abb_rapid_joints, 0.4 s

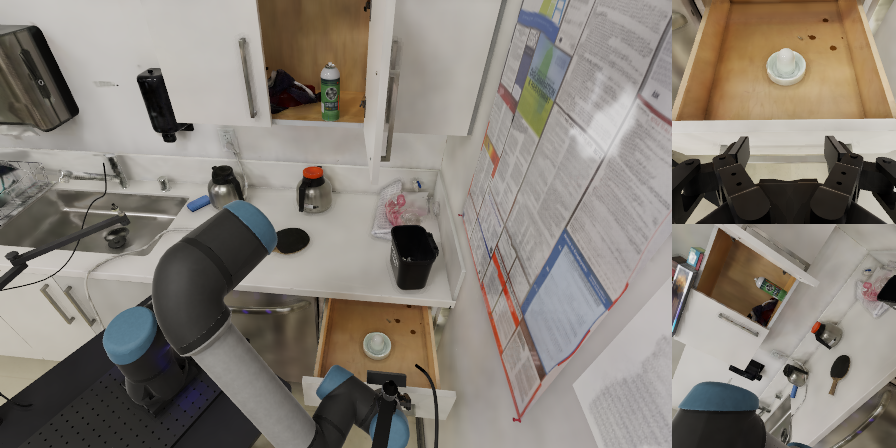R joints -267 -52 105 -124 -55 -120, 303 -512 42, 55 29 -78, 46 -89 -1, 68. Camera -129 -649 1001, 64 42 -64, 54 -84 0
MoveAbsJ [-266.8,-52.5,105.1,-124.5,-55.5,-119.6], vmax, fine, tool0;
g_MoveTo 68.0;

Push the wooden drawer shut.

MoveAbsJ [-270.2,-33.8,100.7,-134.2,-53.8,-124.9], vmax, fine, tool0;
g_MoveTo 68.2;
